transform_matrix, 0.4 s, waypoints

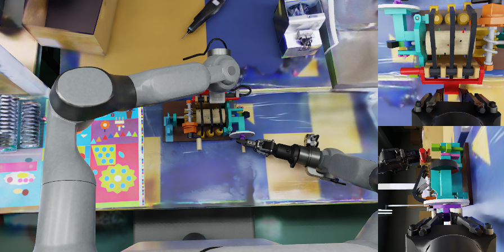R 370 -153 62, 28 96 -7, 0 -7 -100, 14. L 547 -57 115, 23 0 -97, -1 100 0, 30. Camera 136 23 1135, 26 -1 -96, -3 -100 0
right matrix: 0.960 -0.002 0.280 0.370 -0.279 -0.069 0.958 -0.153 0.017 -0.998 -0.067 0.062; gripper: 0.014
left matrix: -0.973 -0.012 0.229 0.547 -0.011 1.000 0.004 -0.057 -0.229 0.001 -0.973 0.115; gripper: 0.030

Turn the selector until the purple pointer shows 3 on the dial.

right matrix: 0.960 -0.002 0.281 0.370 -0.280 -0.068 0.958 -0.154 0.017 -0.998 -0.066 0.063; gripper: 0.026
left matrix: -0.974 -0.013 0.228 0.547 -0.013 1.000 0.002 -0.057 -0.228 -0.001 -0.974 0.115; gripper: 0.000
